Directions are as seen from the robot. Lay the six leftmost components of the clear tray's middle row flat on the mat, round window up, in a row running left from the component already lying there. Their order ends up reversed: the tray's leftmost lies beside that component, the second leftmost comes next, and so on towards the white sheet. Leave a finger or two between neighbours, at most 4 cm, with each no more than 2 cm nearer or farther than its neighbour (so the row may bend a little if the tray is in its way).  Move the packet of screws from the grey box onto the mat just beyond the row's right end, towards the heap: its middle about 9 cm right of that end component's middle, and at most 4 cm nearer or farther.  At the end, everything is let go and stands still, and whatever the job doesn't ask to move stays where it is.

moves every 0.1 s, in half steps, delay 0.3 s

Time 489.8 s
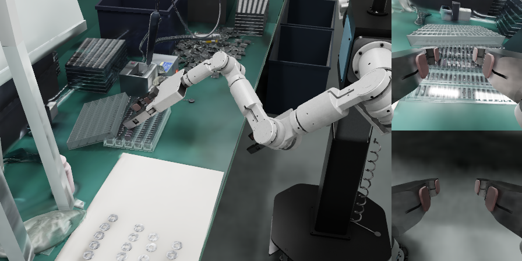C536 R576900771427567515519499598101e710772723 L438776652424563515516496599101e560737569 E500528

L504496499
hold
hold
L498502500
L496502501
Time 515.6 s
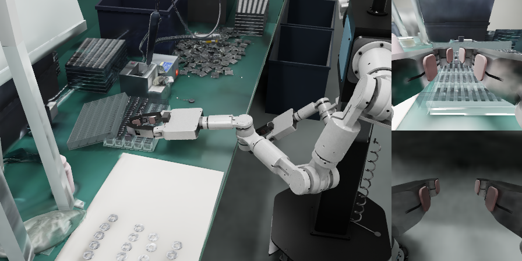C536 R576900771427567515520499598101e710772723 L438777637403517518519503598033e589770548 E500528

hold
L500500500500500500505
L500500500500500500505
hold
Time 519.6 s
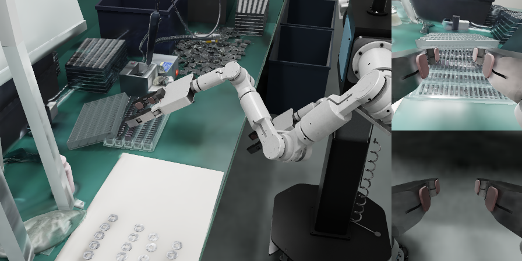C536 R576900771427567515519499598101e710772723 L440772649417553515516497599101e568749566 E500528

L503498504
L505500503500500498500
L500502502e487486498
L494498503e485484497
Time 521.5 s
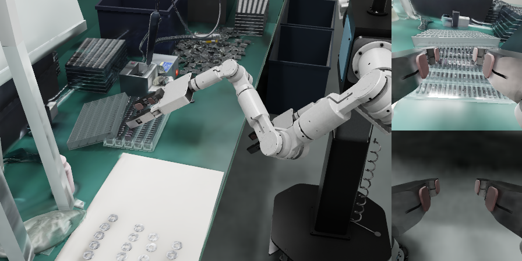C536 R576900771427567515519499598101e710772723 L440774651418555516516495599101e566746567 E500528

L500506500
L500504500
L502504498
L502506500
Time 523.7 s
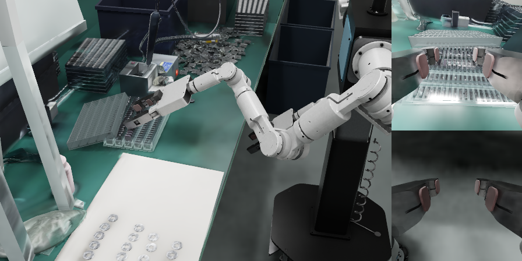C536 R576900771427567515519499598101e710772723 L438776651418554516517496599101e566746566 E500528

L502500500
L504500499
hold
hold
L498500500
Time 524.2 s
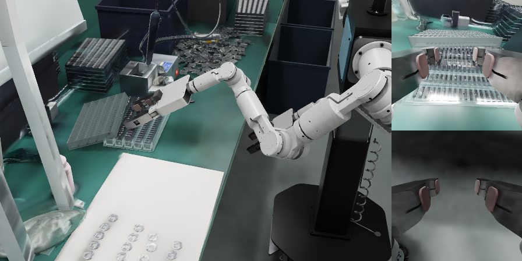C536 R576900771427567515519499598101e710772723 L438776651418555516517496599102e566746567 E500528

L498502500
hold
hold
L500500500
L502498500
hold
hold
L500500500
L498502500
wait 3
L502498500
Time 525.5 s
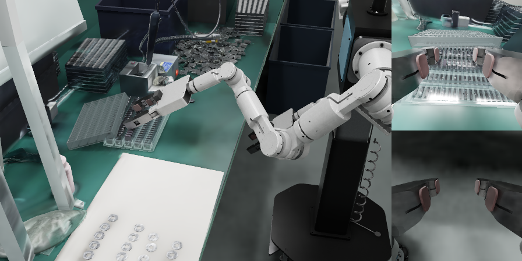C536 R576900771427567515519499598101e710772723 L438776651418555516517496599101e566746567 E500528

L504496499
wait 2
L498500500
L496502501
hold
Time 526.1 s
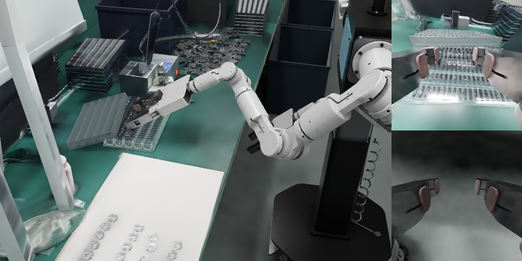C536 R576900771427567515519499598101e710772723 L438776651418555516516496599101e566746567 E500528

hold
hold
L502498500
hold
hold
hold
hold
L498500500
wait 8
L502500500
L498494500
L494490501
L492488502
L492486500
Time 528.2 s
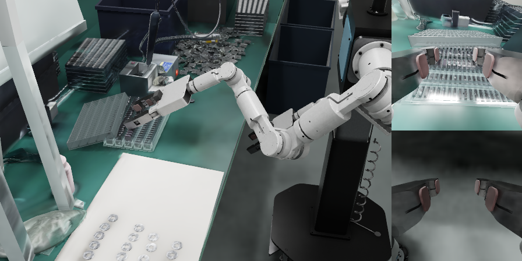C536 R576900771427567515519499598101e710772723 L438776651418555516516496599101e566746567 E500528

L494484501
L496482501
L500488500
L504494499
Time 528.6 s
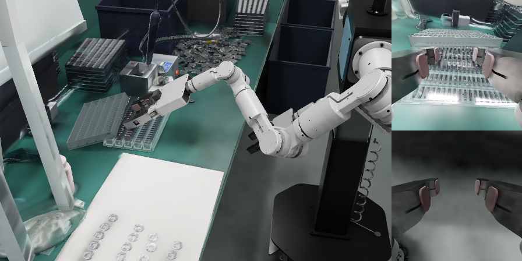C536 R576900771427567515519499598101e710772723 L437775651418556516516495599101e565745567 E500528

L506496499
L504498499e493494495
L504498499e493494495
L504496497
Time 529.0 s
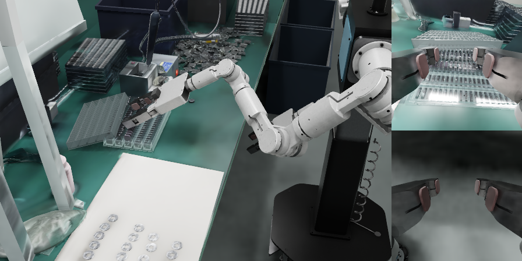C536 R576900771427567515519499598101e710772723 L437773651418556515515496599101e565744567 E500528

L504496499
L504498499
L506498499
L506500499
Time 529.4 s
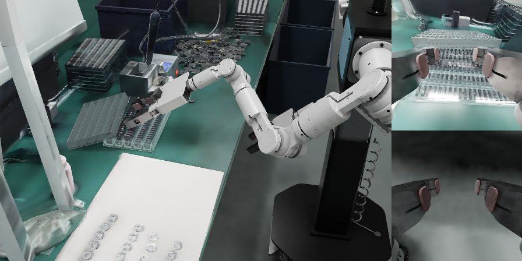C536 R576900771427567515519499598101e710772723 L438774651419556515516496599101e564744566 E500528

L504500499
L504500499
L504500499
hold
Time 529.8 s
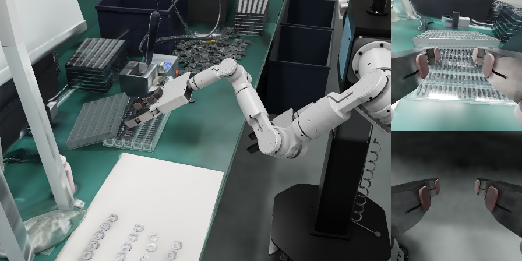C536 R576900771427567515519499598101e710772723 L439773651418556515516496599101e565745566 E500528

hold
hold
hold
L500500500
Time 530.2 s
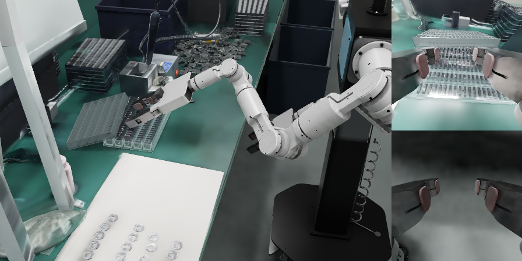C536 R576900771427567515519499598101e710772723 L440774650418556515516496599101e565745566 E500528

L500504500
hold
L500504500
L498504498
L500506498
L500504500
L500504500
L500504500
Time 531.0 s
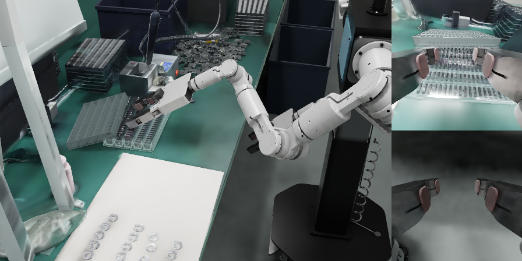C536 R576900771427567515519499598101e710772723 L440774650418556515516496599101e565745566 E500528

L500506500
L500504500
L500504500
L500504500
hold
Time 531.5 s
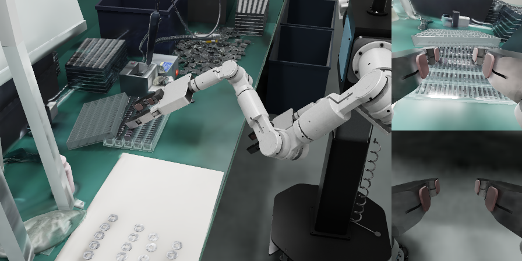C536 R576900771427567515519499598101e710772723 L440774651418555516516496599101e565746566 E500528

hold
hold
hold
L498504498499498496500
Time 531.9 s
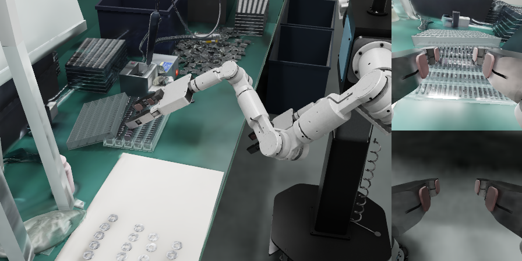C536 R576900771427567515519499598101e710772723 L440775651418555515516496599101e565745566 E500528

L496506499499498494500
L496502503499500494500
L496502503498500492500
L496500501500500492500
L496500501501500494500
L496502501499500494500
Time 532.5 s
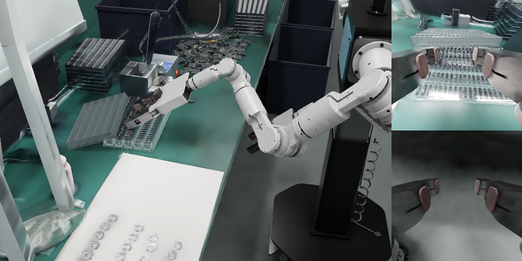C536 R576900771427567515519499598101e710772723 L439775651421559515516497599102e563742568 E500528

L496500503498500492500
L496500501e485478499
L496500501e488486492
L496502499
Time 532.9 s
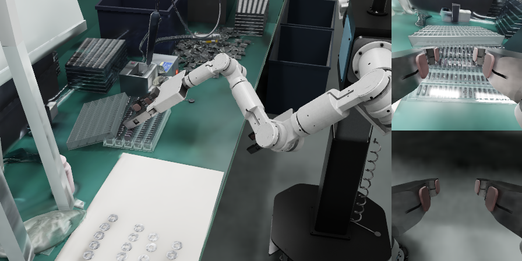C536 R576900771427567515519499598101e710772723 L438775651424563514516497599101e562739569 E500528

L496504499
hold
hold
L502498500
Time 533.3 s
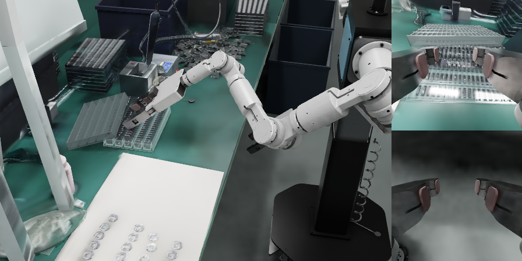C536 R576900771427567515519499598101e710772723 L437776652424564515516496599101e560737569 E500528

L504498499
hold
hold
L498502500
hold
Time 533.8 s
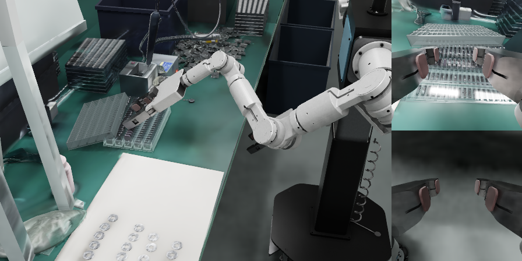C536 R576900771427567515519499598101e710772723 L437776651424564515516496599101e560737569 E500528

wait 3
L502498500
hold
hold
L498502500
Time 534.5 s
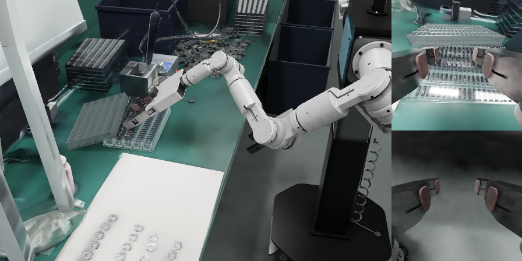C536 R576900771427567515519499598101e710772723 L437776651424564514516496599101e560737569 E500528

L496502501
hold
hold
hold
hold
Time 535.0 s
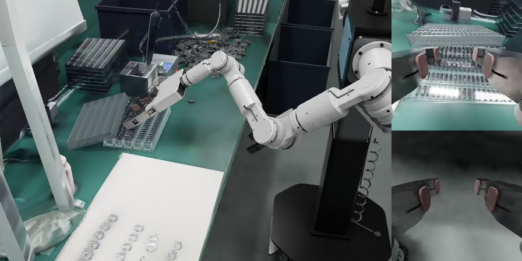C536 R576900771427567515519499598101e710772723 L437776651424564515516496599101e559735570 E500528

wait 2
L500500500499500494500
L502498502498500488500
L500494502499498494500
L498496500
L498502500
L496502501
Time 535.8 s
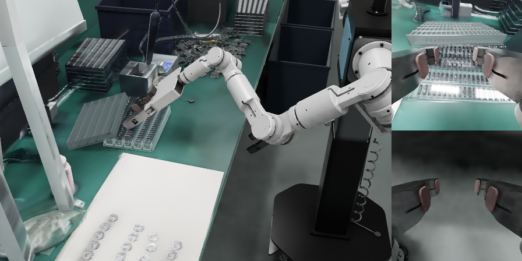C536 R576900771427567515520499598101e710772723 L437776651427567513515496599101e559733571 E500528

Le492492489
Le492492489
L498498498499500496500
L500498500498500490500
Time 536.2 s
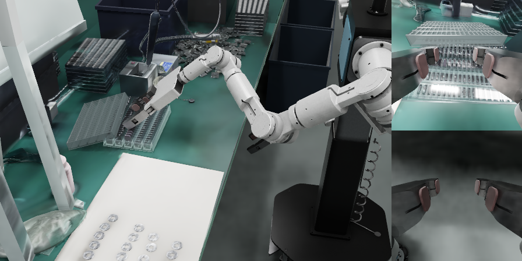C536 R576900771427567515519499598101e710772723 L437776652427567513515497599102e558731572 E500528

L500496498499500494500
L498496500
hold
L496504501
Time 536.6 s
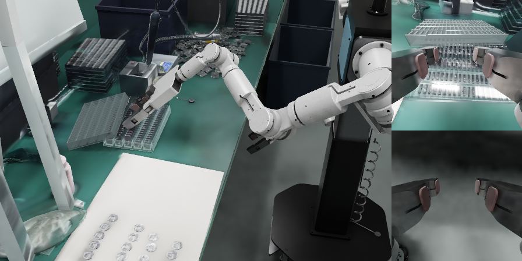C536 R576900771427567515519499598101e710772723 L437776652430571513515497599101e556728572 E500528

L496502501e493492493
Le493492493
L500498498
L502498500500500498500
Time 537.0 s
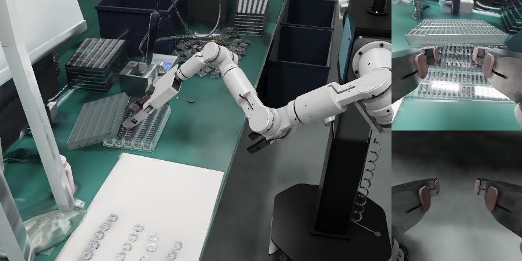C536 R576900771427567515519499598101e710772723 L437776652430571513515497599102e556727573 E500528

hold
hold
L498502498
L496502499
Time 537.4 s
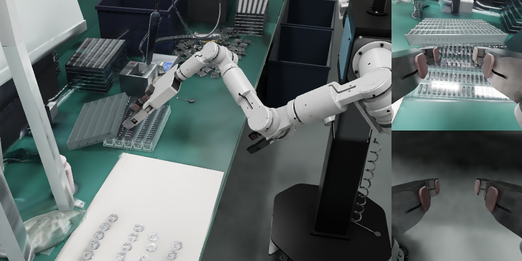C536 R576900771427567515519499598101e710772723 L437776651431571513515497599101e555726572 E500528

L498502500
hold
hold
hold
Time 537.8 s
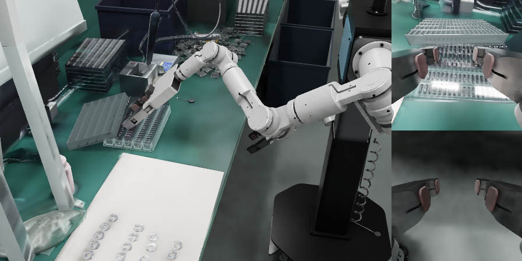C536 R576900771427567515519499598101e710772723 L437776651431571513515497599101e555726572 E500528

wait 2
L500498500
L502498500
L498496500
L492492502
L490488502
L490488500
L492488502
L492486502e491478498
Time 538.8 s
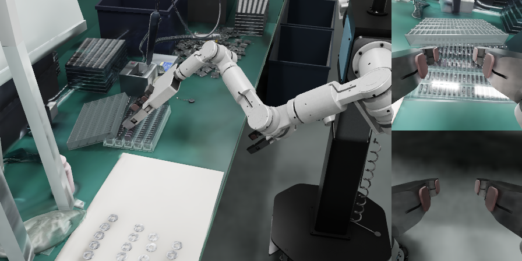C536 R576900771427567515519499598101e710772723 L437776652431572512515497599101e555725573 E500528

L498484492503500514491e499528465
L507482482503502526492
L511498485501502516500
L511504484502502518492
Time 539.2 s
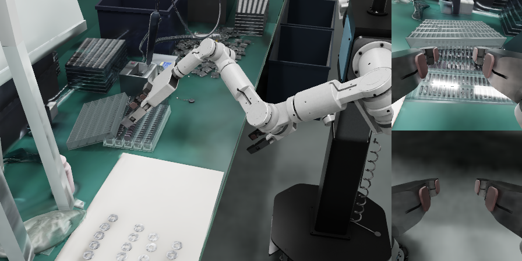C536 R577900771427567515520499598101e710772723 L434771652428568513514496599092e555725570 E500528

L508492478505502525493e545590458
L508502480504502518500e545574479
L511510484501500516489
L508504480500500522488
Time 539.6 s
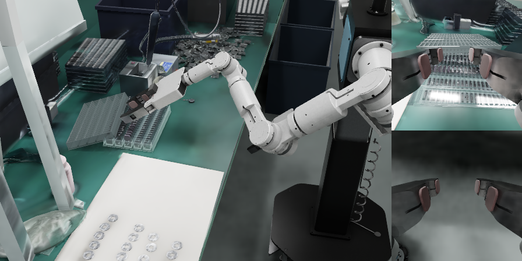C536 R577900771427567516520499598101e710772723 L436769648417554516517497599081e558738561 E500528

L507508482500502518500e549560478
L505510483499502515484e555558487
L507514484501500514486
L505512483501500514500
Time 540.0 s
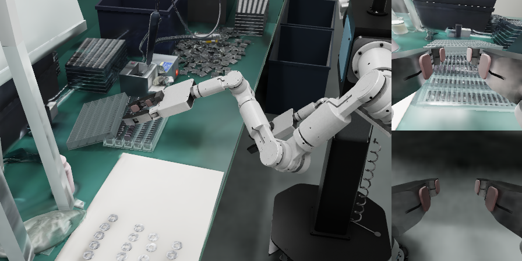C536 R577900771427567515520499598101e710772723 L437771644411542516517499598066e567751555 E500528

L503510483499502515500
L502506489498502509500e538532498
L502508489500500508484e544532506
L504510487502498510485
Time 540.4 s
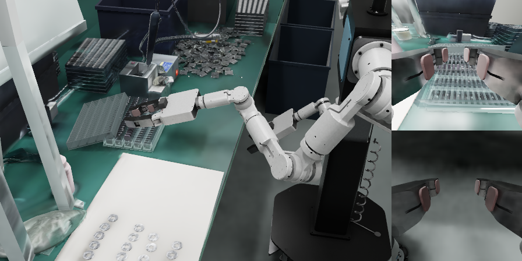C536 R576900771427567515520499598101e710772723 L438771640406531517518501598053e576761551 E500528

L502510489498500511500
L500508490500502508505
L502506489500502508500e529520494
L502506491500500508500e531520500
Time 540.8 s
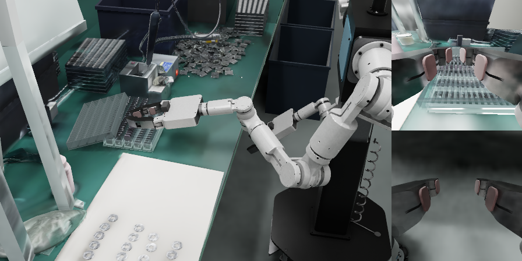C536 R576900771427567515520499598101e710772723 L438770639404523518518501598035e582765549 E500528

L503508493
L500506498498500502495
L498506498
L500508498
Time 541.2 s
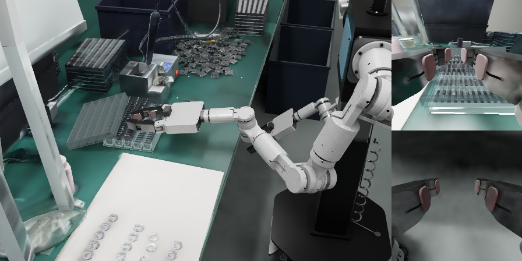C536 R576900771427567515520499598101e710772723 L439772638404519518519502598036e586768547 E500528

L500506498e513506506
L498504498500500500505e513506506
L498508498
L500506500
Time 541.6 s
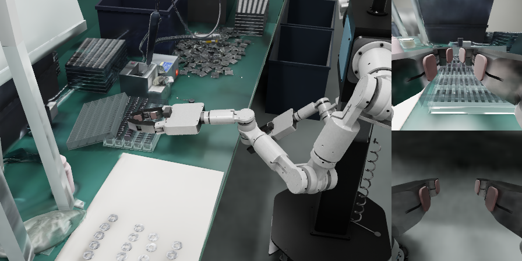C536 R576900771427567515520499598101e710772723 L439773637403518518519502598033e587769547 E500528

L500506498
L500506498498500502505
L500506498498500502505
L500506500
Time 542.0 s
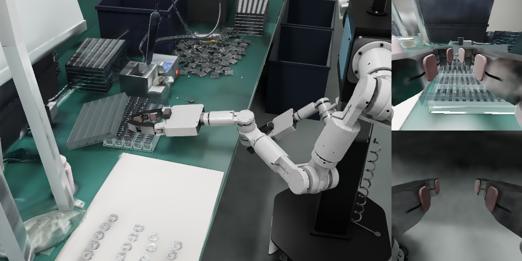C536 R576900771427567515520499598101e710772723 L439774637403518518519502598029e588769548 E500528

L498504500
hold
L500500500500500500506
hold
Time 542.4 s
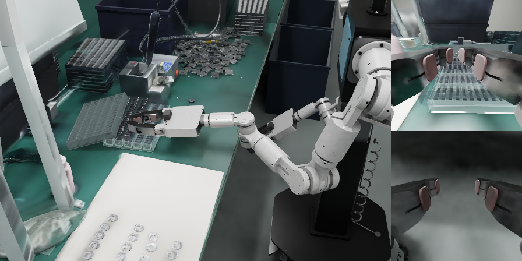C536 R576900771427567515520499598101e710772723 L439775637403517518519502598024e588770548 E500528

hold
hold
L500498500500500500505
L500500498500500500505
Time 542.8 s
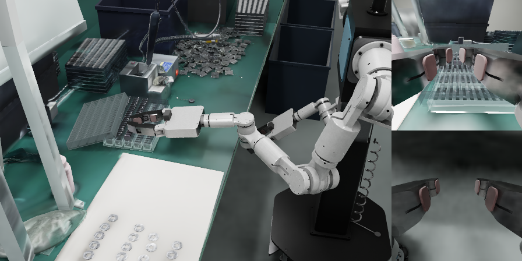C536 R576900771427567515520499598101e710772723 L439775637403517518519502598027e588770548 E500528

L500500500
hold
hold
hold
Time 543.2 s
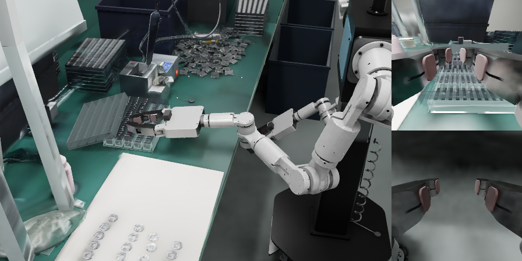C536 R576900771427567515520499598101e710772723 L439775637403517518519502598031e588770547 E500528

L500500500500500500505
hold
hold
hold
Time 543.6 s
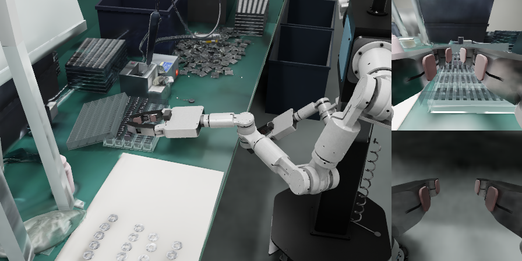C536 R576900771427567515520499598101e710772723 L439775637403517518519502598031e588770547 E500528

hold
L500500500500500500505
hold
hold
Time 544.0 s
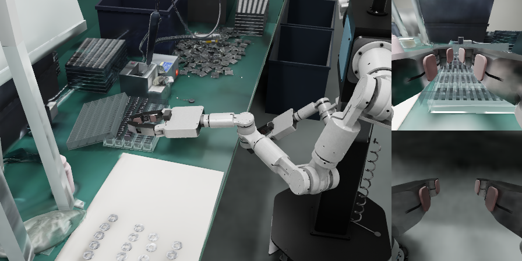C536 R576900771427567515520499598101e710772723 L439775637403517518519502598031e588770547 E500528

hold
hold
hold
L500498500500500500505
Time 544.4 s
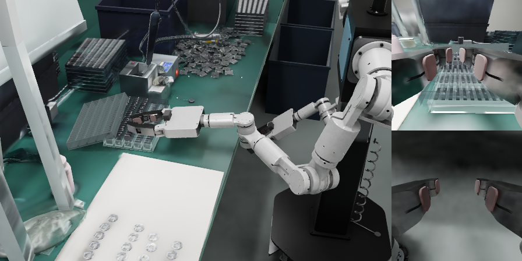C536 R576900771427567515520499598101e710772723 L439775637403517518519502598025e588770547 E500528

hold
hold
hold
hold
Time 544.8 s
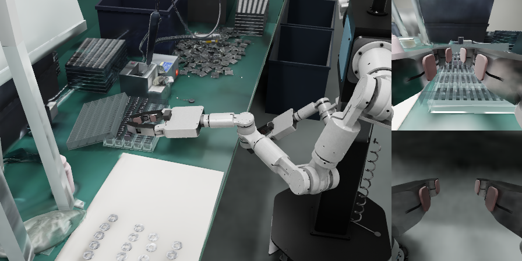C536 R576900771427567515520499598101e710772723 L439775637403517518519502598031e588770547 E500528

L500500500500500500506
hold
hold
hold
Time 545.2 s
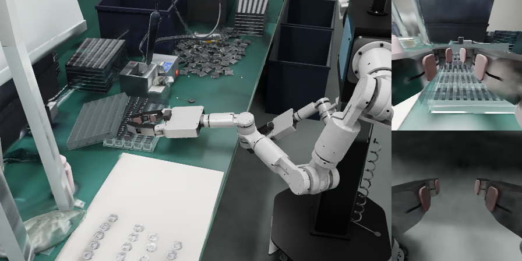C536 R576900771427567515520499598101e710772723 L439775637403517518519502598033e588770547 E500528

hold
L500500500500500500505
hold
hold
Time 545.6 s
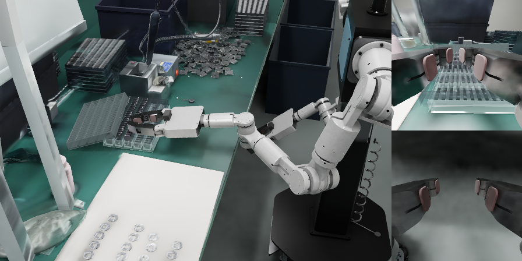C536 R576900771427567515520499598101e710772723 L439775637403517518519502598032e588770547 E500528

hold
hold
L500500500500500500505
hold
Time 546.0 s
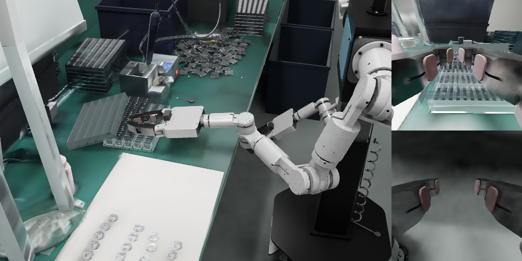C536 R576900771427567515520499598101e710772723 L439775637403517518519502598026e588770547 E500528

hold
hold
hold
L500500500500500500505
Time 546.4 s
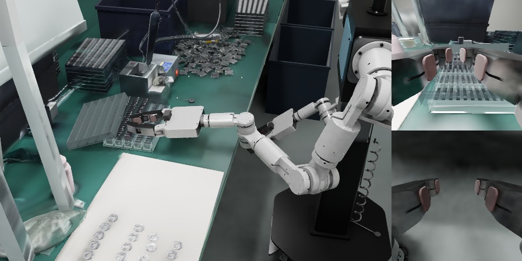C536 R576900771427567515520499598101e710772723 L439775637403517518519502598025e588770547 E500528

hold
hold
hold
hold
